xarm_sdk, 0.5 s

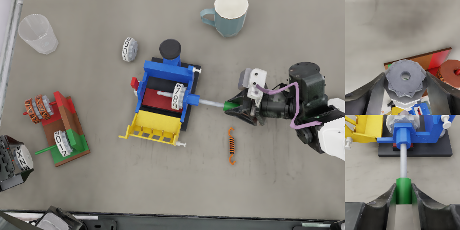R 299 -63 81, 21 92 -34, 98 -22 1, 22. L 167 433 73, 26 6 -96, 88 39 26, 62. Camera 14 6 891, 31 8 -95, 3 -100 -7
right.set_servo_cartesian([298.7, -63.0, 81.3, 178.6, -70.0, 78.8])
right.set_gripper_position(204)
left.set_servo_cartesian([167.0, 433.1, 73.3, 164.8, 3.0, 113.2])
left.set_gripper_position(574)

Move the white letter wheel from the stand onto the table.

right.set_servo_cartesian([298.9, -63.0, 81.5, 178.5, -70.0, 78.9])
right.set_gripper_position(166)
left.set_servo_cartesian([190.0, 411.7, 172.1, 164.5, 4.0, 110.3])
left.set_gripper_position(469)
